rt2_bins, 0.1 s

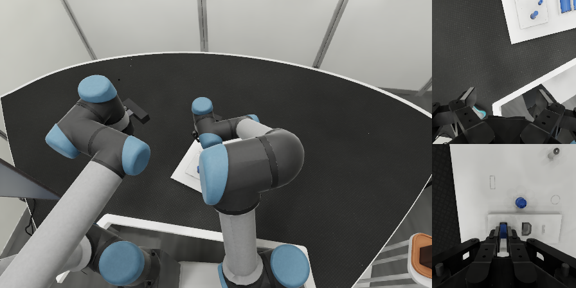R 514 26 42, 0 0 -100, -44 -90 0, 9. L 328 246 327, 0 0 -100, -67 -75 0, 85. Camera -84 -46 1051, 52 2 -86, 2 -100 -2

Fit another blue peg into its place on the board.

0 128 128 127 128 128 128 255 128 128 128 128 128 128 0
